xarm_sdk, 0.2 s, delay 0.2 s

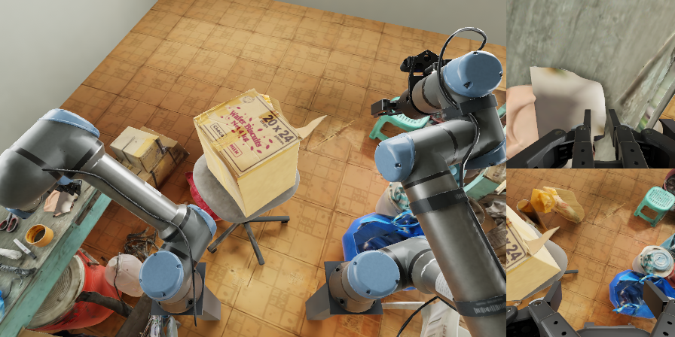R 368 -339 542, 47 1 -88, -1 -100 -1, 87. L 404 799 21, 0 0 -100, 4 -100 0, 21. Camera -162 19 1173, 50 2 -86, 0 -100 -2
right.set_servo_cartesian([368.1, -338.8, 541.9, -179.2, -28.2, -1.0])
right.set_gripper_position(846)
left.set_servo_cartesian([403.5, 798.7, 21.3, -179.7, 0.0, 2.5])
left.set_gripper_position(205)

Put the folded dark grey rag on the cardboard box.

left.set_servo_cartesian([404.7, 798.5, 15.9, -179.8, 0.1, 3.1])
left.set_gripper_position(204)
